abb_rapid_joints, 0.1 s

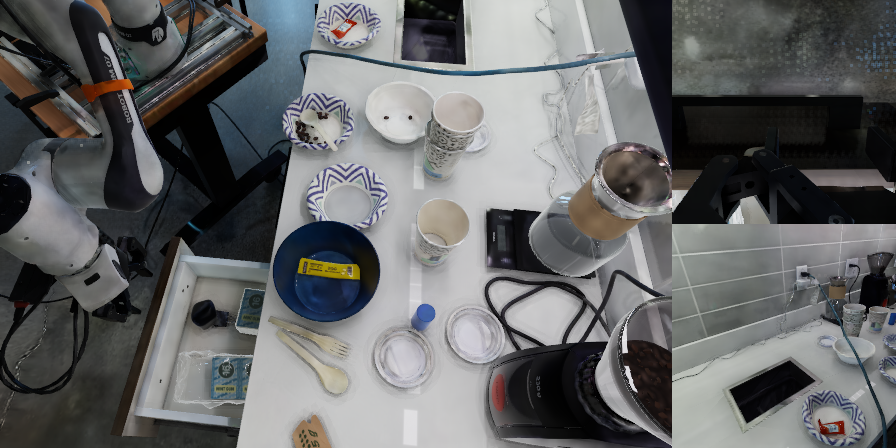R joints -28 34 -14 -108 16 141 -87, 485 -406 -41, 4 4 -100, -59 81 1, 68. Camera 924 -353 723, -31 34 -89, 75 66 0
MoveAbsJ [-28.0,34.4,-13.6,-107.8,16.3,141.0,-86.7], vmax, fine, tool0;
g_MoveTo 67.9;

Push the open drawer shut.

MoveAbsJ [-27.8,35.9,-13.0,-107.7,16.4,142.5,-86.4], vmax, fine, tool0;
